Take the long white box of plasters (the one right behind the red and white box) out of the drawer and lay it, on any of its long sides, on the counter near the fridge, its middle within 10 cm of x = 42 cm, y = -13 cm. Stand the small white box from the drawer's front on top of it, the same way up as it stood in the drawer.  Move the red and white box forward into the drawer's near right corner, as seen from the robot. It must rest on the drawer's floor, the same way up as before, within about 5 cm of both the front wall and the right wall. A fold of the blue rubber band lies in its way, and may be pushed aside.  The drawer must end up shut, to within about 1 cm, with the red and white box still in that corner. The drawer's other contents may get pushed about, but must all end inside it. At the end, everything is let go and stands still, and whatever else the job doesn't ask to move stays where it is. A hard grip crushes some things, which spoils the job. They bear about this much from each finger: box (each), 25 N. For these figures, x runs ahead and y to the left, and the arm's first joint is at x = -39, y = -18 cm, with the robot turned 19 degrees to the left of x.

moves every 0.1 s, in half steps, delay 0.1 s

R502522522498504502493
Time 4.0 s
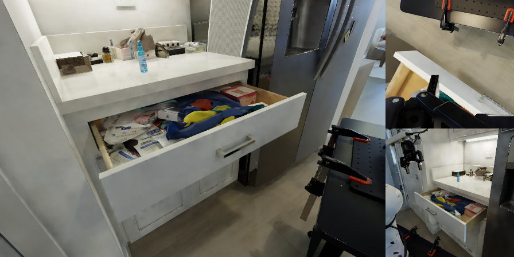C530 R574490364530594514461526412087e666421316

R504542542499510506493
R507578580498518513482
R511606610499524515488
R515626630499528516477
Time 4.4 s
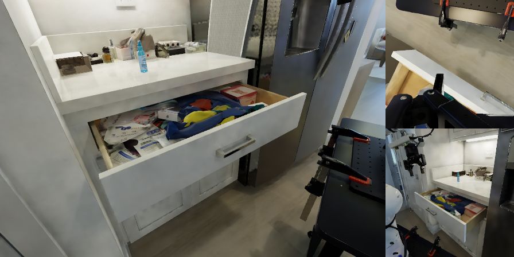C530 R574495369527596512456523413073e665421316

R518634635499530516487
R518636635499528516475
R515634633499528516485
R515632633499528516475
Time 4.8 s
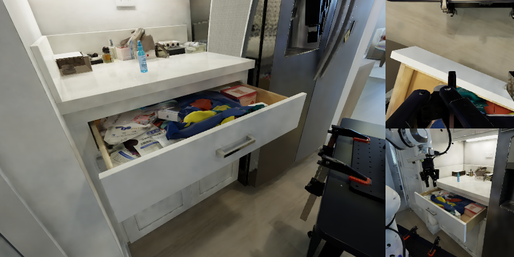C530 R576514389519598506441517421051e659418320

R514632636497528517482
R514632636497528517475
R514634638497526517480
R512636636497526517477
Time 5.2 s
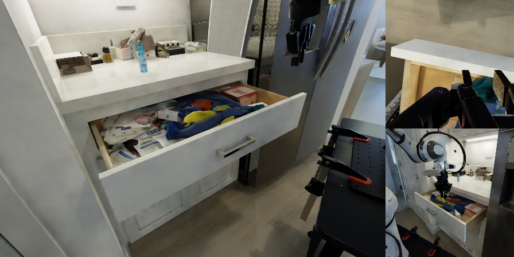C530 R578533407510599502428509432023e648415331

R512640634497526517487
R505638611496522513483
R500636594498516511492
R496636564499508504495
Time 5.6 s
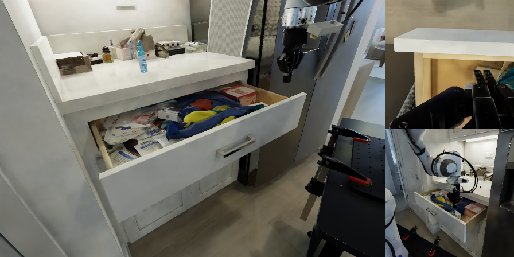C530 R581553424502600501419502442002e634415348

R494636542
R495624525
R495612517
R498576509
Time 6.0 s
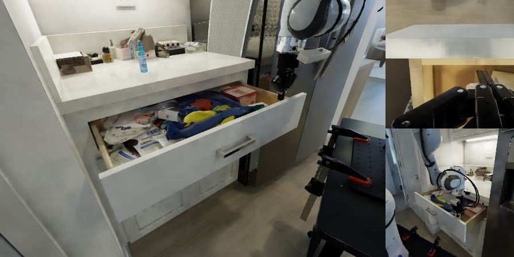C530 R581570428501600500417501444000e623419362

R502546500
R506520491
R511504486
R519496474
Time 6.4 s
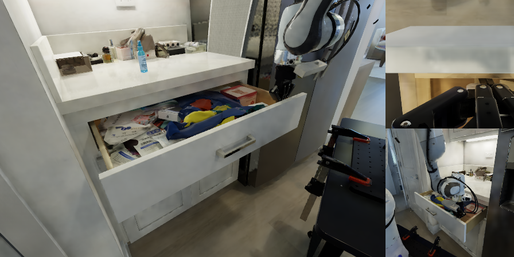C530 R581580429502600500417501444000e617424369

R527496462
R538494444
R551492427
R557490418
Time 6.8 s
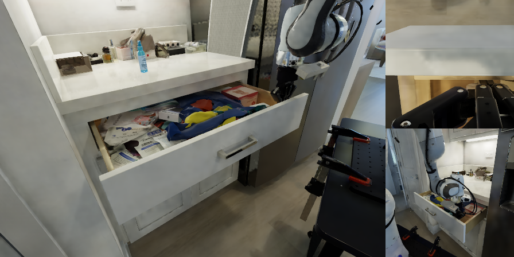C530 R583581427501600501417501444000e617423369

R561490413
R554488422
R546488434
R539486448
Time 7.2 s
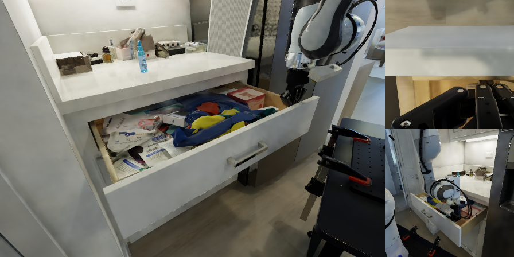C530 R588582418501600500417501445000e620421366

R531484461
R527482468
R523480473
R520482476
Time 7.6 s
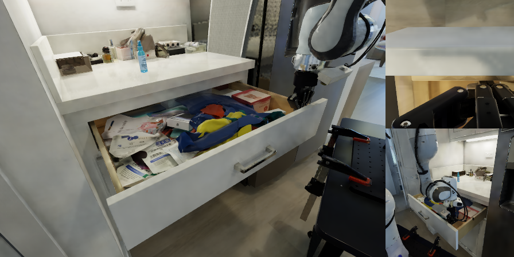C530 R592582413501600499417501444000e622420364

R520484476
R520488476
R520490476
R520490476
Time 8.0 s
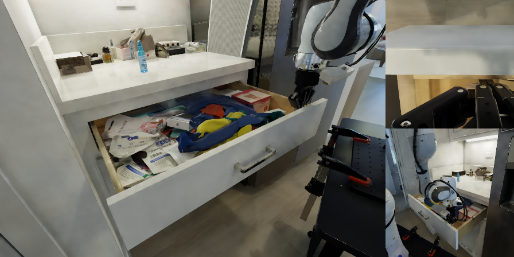C530 R592581413500600501417501444000e623419362

R520490476
R520490476
R520490476
R511470486
R504450497
R487422519
R471400538
R447406571505502505500
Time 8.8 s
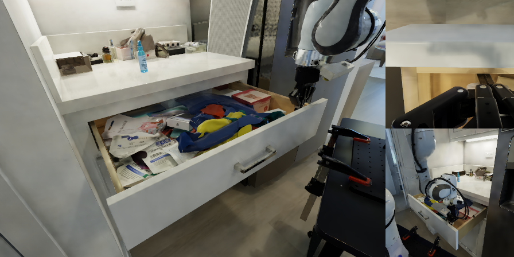C530 R591577414501600500418501443000e625418360

R430424593509502506500
R415454610512502508500
R405480622512502508500
R397498632510502508500
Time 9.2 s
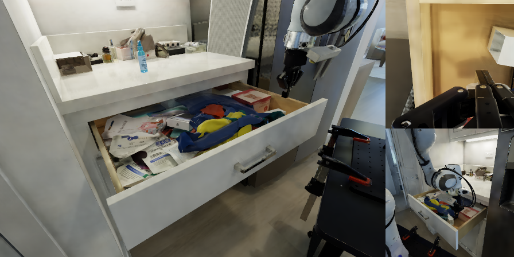C530 R581565427496600506418500443000e627417358

R390512639510502508500
R386518646512500508500
R382520651514498510500
R382518651514498510500
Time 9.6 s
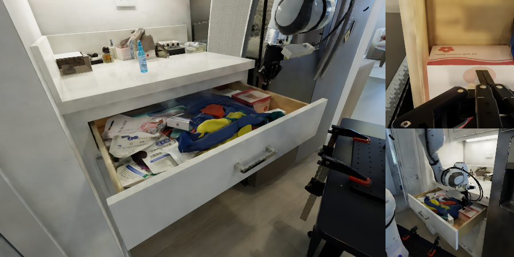C530 R567564446492599512417500445000e618422366

R384516651514498510500
R401514633514498510500
R416512614512498508500
R444512578507498507500
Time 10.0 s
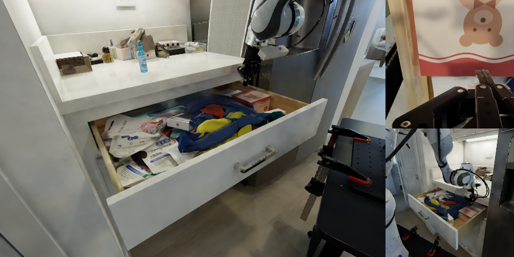C530 R552565464488597519417501445000e609430376

R467508549505498505500
R483504528
R491498516
R492494512
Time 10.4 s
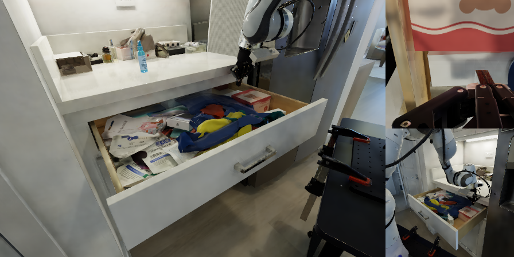C530 R547567471487597521417501445000e606435381

R494494509
R495496507
R499498504
hold
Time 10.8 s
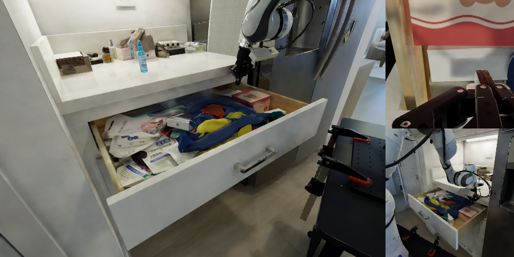C530 R547567472486597521417500444000e606435381

hold
hold
hold
R502526502
R507550505
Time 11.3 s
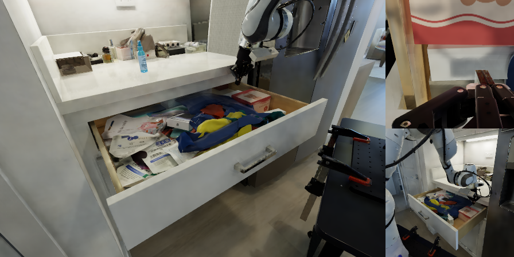C530 R547567472485597522417500444000e606435381

R510574508
R510586510
R506566511
R502538508
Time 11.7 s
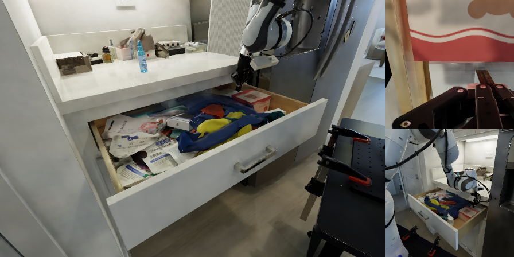C530 R548576472485597521417500444000e604439385

R508514490498500498500
R519498470
R535498447495500497500
R548498423493500495500
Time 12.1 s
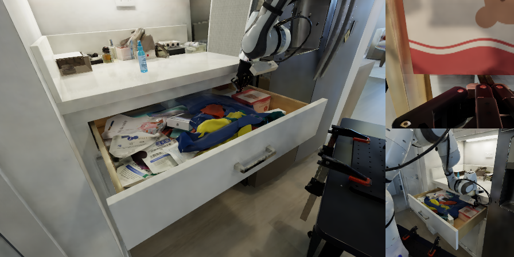C530 R549580473486597522417500444000e603441387

R562498407491500496500
R568498397491500494500
R561490405493500495500
R555486414495500497500
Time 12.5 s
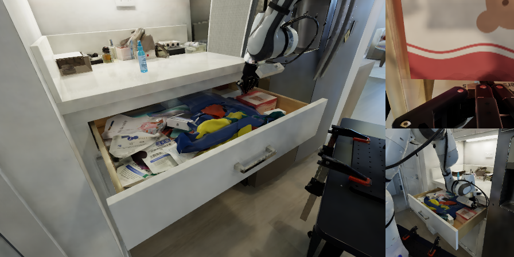C530 R553582466487597519417500444000e605439385

R547482426
R542482431
R534482445
R526482456
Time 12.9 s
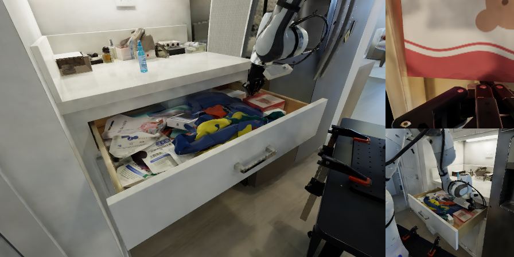C530 R559582458488598519417500444000e607435382

R516470477502500502500
R507456493509500506500
R494434522519500515500
R483416548528500521500
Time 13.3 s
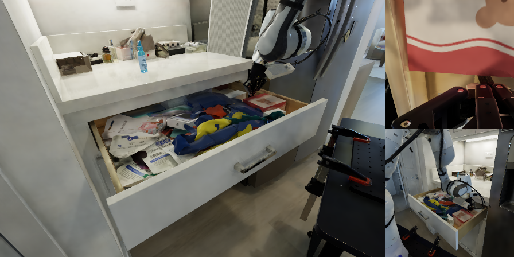C530 R559579459486597522417500444000e608434381

R472422575540500529500
R465436592549500533500
R467460584546500530500
R469486573539498525500
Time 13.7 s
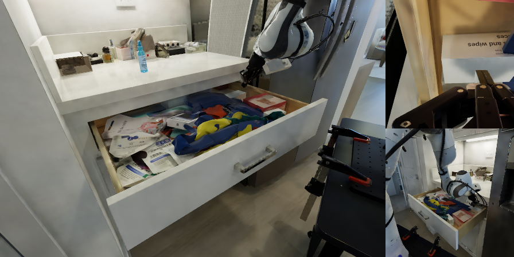C530 R553567472472586542417500445000e611434384

R476502543523498516500
R478506525514496510500
R484504511505496503500
R487498505
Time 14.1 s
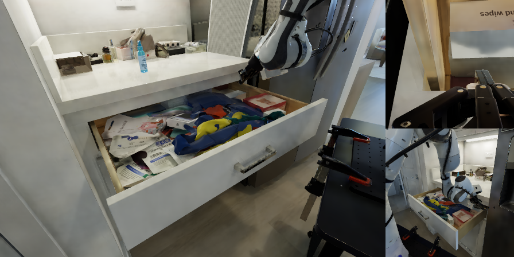C530 R551567479465577553416500446000e611439390

R490494500
R492494500
R495498497
hold
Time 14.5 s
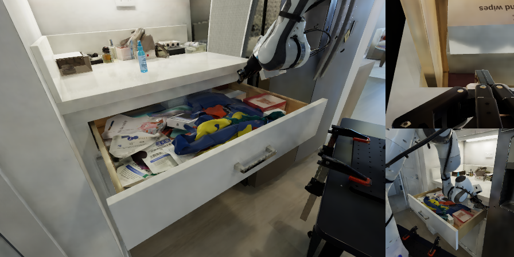C530 R550567479464577554417500445000e611440391

hold
hold
hold
R502502498
